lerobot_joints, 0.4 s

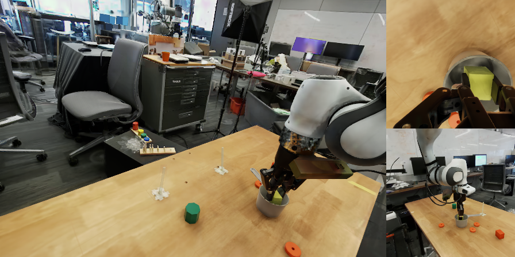R joints -3 32 9 -128 -12 159 45, 527 67 61, -1 1 -100, 50 87 0, 30. Camera 378 558 456, 67 -60 -44, -61 -78 13
{"j1.pos": -3.1, "j2.pos": 32.1, "j3.pos": 8.5, "j4.pos": -128.3, "j5.pos": -12.2, "j6.pos": 159.4, "j7.pos": 45.3, "grip.pos": 34}

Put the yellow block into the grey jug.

{"j1.pos": -1.3, "j2.pos": 34.8, "j3.pos": 6.6, "j4.pos": -126.9, "j5.pos": -13.4, "j6.pos": 160.9, "j7.pos": 47.2, "grip.pos": 0}
